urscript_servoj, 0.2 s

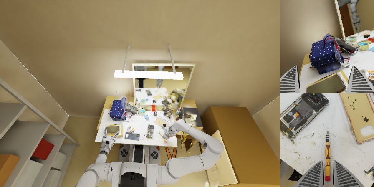R joints 16 -78 -119 -124 105 -61 -24, 394 -270 49, 14 9 -99, 57 -82 1, 23. L joints 164 36 -21 -167 -20 22 25, 370 251 226, 94 -2 -34, -13 -95 -29, 119. Camera -96 -50 1313, 65 4 -76, 5 -100 -1
servoj([0.2779, -1.3603, -2.0810, -2.1729, 1.8374, -1.0592, -0.4242]) # right
rq_move(206) # right
servoj([2.8589, 0.6334, -0.3619, -2.9113, -0.3554, 0.3908, 0.4450]) # left
rq_move(3) # left

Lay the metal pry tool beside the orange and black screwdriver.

servoj([0.2830, -1.3593, -2.0784, -2.1728, 1.8412, -1.0577, -0.4204]) # right
rq_move(204) # right
